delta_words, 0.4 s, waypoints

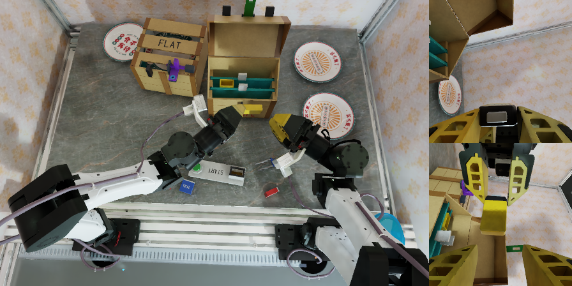R 146 596 257, -83 -12 55, 2 -98 -18, 43. L 56 595 282, 73 -5 68, 8 -98 -17, 33. Camera 844, -1 95 32, 100 1 0

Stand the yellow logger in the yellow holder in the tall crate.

R right 7 down 4 near 6 tipnear 1 ccw 1 close 1 L left 24 up 8 away 34 tipaway 1 ccw 2 tipleft 19 close 33
